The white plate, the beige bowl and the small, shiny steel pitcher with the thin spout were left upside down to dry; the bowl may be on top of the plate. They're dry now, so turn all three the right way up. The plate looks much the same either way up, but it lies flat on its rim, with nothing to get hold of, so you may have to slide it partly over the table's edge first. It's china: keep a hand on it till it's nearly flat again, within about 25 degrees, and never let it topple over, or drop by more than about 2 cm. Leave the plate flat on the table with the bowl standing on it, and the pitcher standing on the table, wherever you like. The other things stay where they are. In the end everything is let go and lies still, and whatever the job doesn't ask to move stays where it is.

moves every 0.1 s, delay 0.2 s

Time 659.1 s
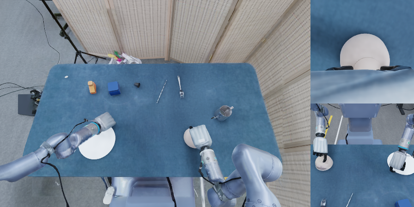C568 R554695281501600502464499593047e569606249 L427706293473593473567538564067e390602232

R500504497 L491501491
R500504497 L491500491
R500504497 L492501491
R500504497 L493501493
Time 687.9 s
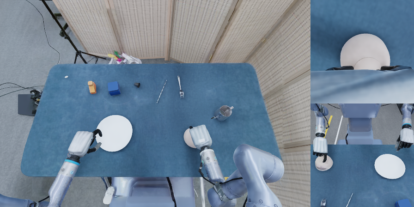C568 R554695281501600502464499593047e570606249 L434681277559578519509471595026e386602226

R500504497 L520489523488493487500
R500504497 L520488523489493487505
R500504496 L520488523489493487505
R500503497 L521489522489493486505
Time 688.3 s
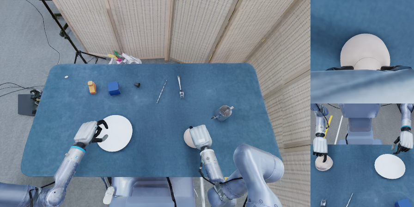C568 R554695281501600502464499593047e570606249 L441677286572568513493488599027e389593233

R500501497 L521489522489493486500
R498497499498500502490 L520492517488493487500
R495494501497500504490 L521494512488493487500
R487490507496499509490 L521500504488494486500
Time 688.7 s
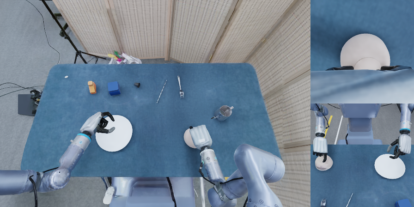C568 R554695281500600501464500593047e571604249 L449674294583554511481508598030e393585238

R480486512496499514490 L521503499489494486500
R477484515495500516490 L521505496488493487500
R475486515494500518490 L523505495488493486500
R474488516495499518490 L522505495489493486500
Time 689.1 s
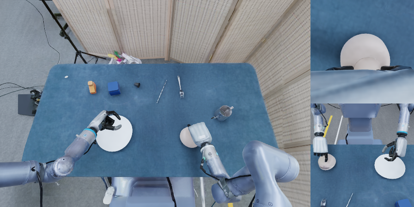C568 R549692283485599493465501593047e573596249 L457675295591538513475529592030e396582241

R475491515495499517490 L521506495488493486500
R475493515494499518490 L521506495488493486500
R475494515494499518490 L522505495488493486500
R476495514495499517490 L522505494488493486500
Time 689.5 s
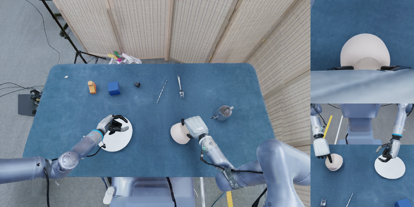C568 R538688288458589483465501594047e576589249 L465678293596522518473550582030e397585242

R475496513495499517490 L521506495488493486500
R476499513494499517490 L521506495488493486500
R475500513494498517490 L521506495488493486500
R475502512495498517489 L521505494489493486500
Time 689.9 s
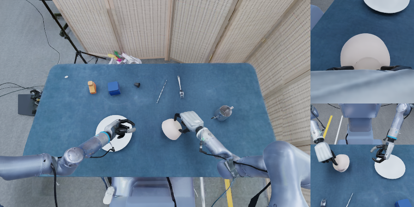C568 R528687294436573476465501594030e579590247 L473680291596506526477569569030e398589243

R477502510496499515500 L519505495490494488500
R485502506497499510500 L513503497493496492500
R488501506498499508500 L511502498494497493500
R488502506498499508500 L510502498494497493500
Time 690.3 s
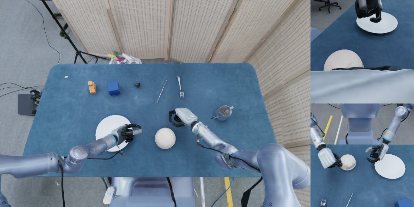C568 R519688298421553470465501594000e579598246 L481683288593494535484582556030e399595243

R488502505498499507500 L509502498495497494500
R491501504499499505500 L508501499496497495500
R492500503499499505500 L507500499497498496500
R495500502500499503500 L504500500498499497500
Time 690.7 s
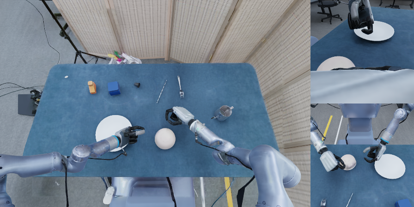C568 R515689301415542468464501593000e577603246 L485684287591489541490587548030e400598242

R495500502500499503500 L504500500498498497500
R494500503499500504500 L505500500498498497500
R493501503499499504500 L506500499498498496500
R495500502500499503500 L504500500498499497500
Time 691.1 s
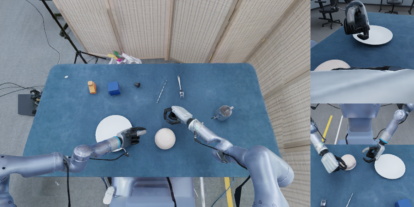C568 R513689302414538467464500593000e576606246 L486685287589487543492589545030e400599242

R498500501 L502500500
hold
hold
hold
